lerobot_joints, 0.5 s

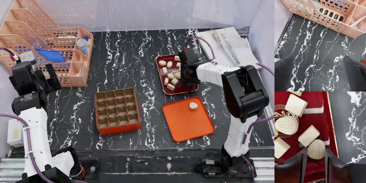R joints 21 107 65 -17 18 19, 405 -198 23, 57 -13 -81, -8 -99 10, 31. L joints 21 51 51 -33 -3 -1, 265 412 214, 77 33 -54, 40 -92 0, 91. Camera -222 25 929, 53 2 -85, 0 -100 -3
{"right_j1.pos": 21.1, "right_j2.pos": 107.4, "right_j3.pos": 65.3, "right_j4.pos": -17.2, "right_j5.pos": 18.2, "right_j6.pos": 18.8, "right_grip.pos": 34, "left_j1.pos": 20.8, "left_j2.pos": 50.9, "left_j3.pos": 50.9, "left_j4.pos": -32.8, "left_j5.pos": -2.6, "left_j6.pos": -1.4, "left_grip.pos": 99}

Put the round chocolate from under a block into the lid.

{"right_j1.pos": 23.5, "right_j2.pos": 92.1, "right_j3.pos": 59.3, "right_j4.pos": -20.5, "right_j5.pos": 14.4, "right_j6.pos": 12.5, "right_grip.pos": 20, "left_j1.pos": 20.8, "left_j2.pos": 50.9, "left_j3.pos": 50.9, "left_j4.pos": -32.8, "left_j5.pos": -2.6, "left_j6.pos": -1.4, "left_grip.pos": 100}
